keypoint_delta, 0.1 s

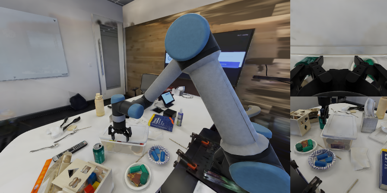R -145 506 555, 1 100 -1, 99 -1 -13, 85. Camera 645, 1 34 94, 100 -3 0

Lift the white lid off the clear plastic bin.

R499481501498499501498501500
